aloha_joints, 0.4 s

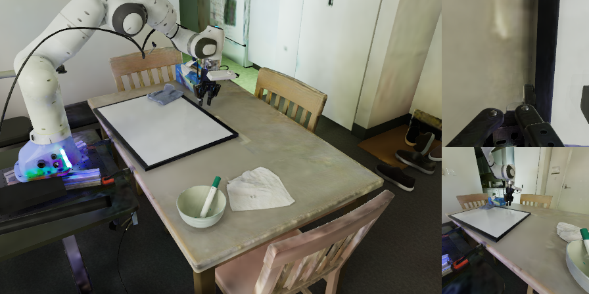R joints 0 50 13 -82 -9 121 -81, 660 124 59, -19 -1 -98, -98 -7 19, 43. Camera -48 -1231 822, 42 72 -55, 86 -51 0
[0.008, 0.866, 0.219, -1.440, -0.156, 2.103, -1.410, 0.48]

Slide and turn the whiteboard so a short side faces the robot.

[0.015, 0.921, 0.210, -1.424, -0.162, 2.144, -1.409, 0.49]
